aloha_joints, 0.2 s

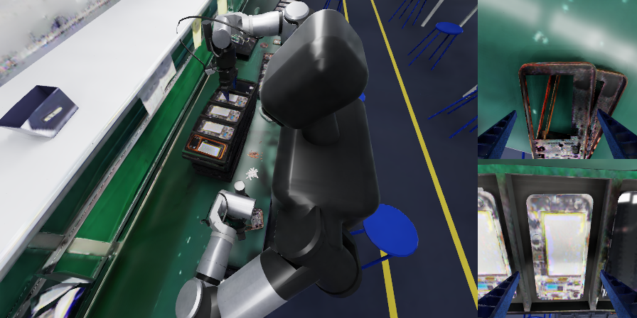R joints -78 -96 69 -89 -104 88 -71, 338 -446 268, -1 -2 -100, -9 -100 2, 94. L joints -50 48 -78 -130 48 85 -29, 169 111 35, 1 0 -100, 41 -91 0, 96. Camera 127 285 884, 12 -50 -86, -97 -23 0
[-0.874, 0.831, -1.365, -2.267, 0.839, 1.490, -0.506, 0.93, -1.356, -1.670, 1.206, -1.550, -1.818, 1.531, -1.234, 0.91]

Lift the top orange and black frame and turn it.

[-0.869, 0.828, -1.370, -2.259, 0.833, 1.480, -0.499, 0.93, -1.356, -1.670, 1.206, -1.550, -1.818, 1.531, -1.234, 0.92]
